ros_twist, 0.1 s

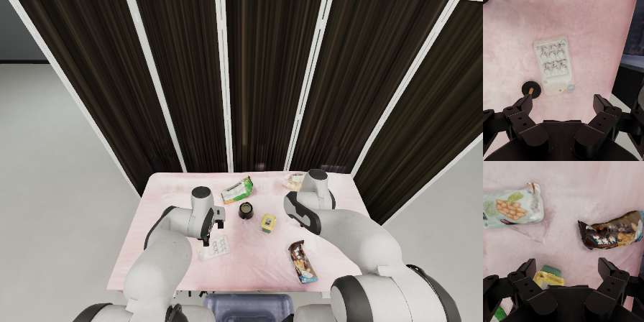R 432 -250 215, -1 0 -100, -100 -2 1, 85. L 349 203 192, -7 5 -100, -99 -12 6, 85. Camera -67 40 1153, 68 0 -73, 0 -100 0

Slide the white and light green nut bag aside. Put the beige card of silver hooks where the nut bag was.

right_twist: {linear: {x: 0.125, y: -0.010, z: -0.083}, angular: {x: -0.01, y: -0.05, z: 0.05}}
right_gripper: {position: 0.085}
left_twist: {linear: {x: 0.030, y: -0.048, z: -0.102}, angular: {x: 0.04, y: 0.05, z: 0.13}}
left_gripper: {position: 0.085}
